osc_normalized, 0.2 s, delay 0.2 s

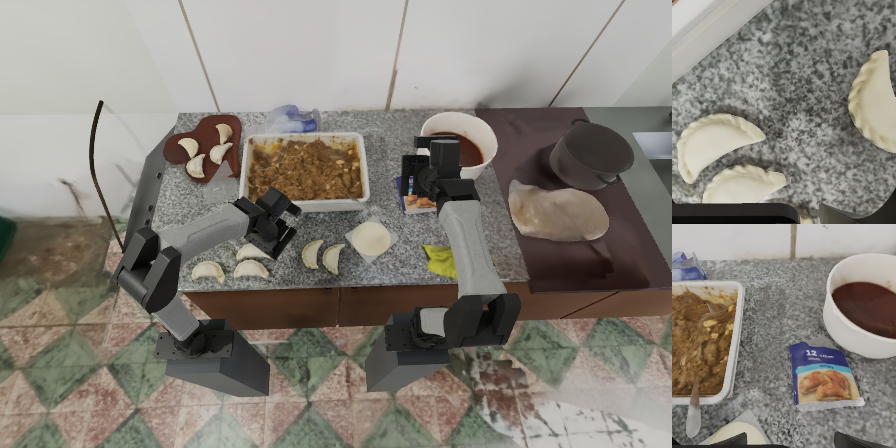R 339 -296 234, 75 3 -66, 2 -100 -2, 73. L 244 120 61, 25 -10 -96, -59 -80 -6, 62. Camera -199 -46 992, 49 -3 -87, -4 -100 2

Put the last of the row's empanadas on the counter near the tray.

[0.000, 0.000, 0.000, 0.000, 0.000, 0.000, -0.98, -0.039, 0.312, -0.015, 0.062, 0.064, -0.352, -0.66]
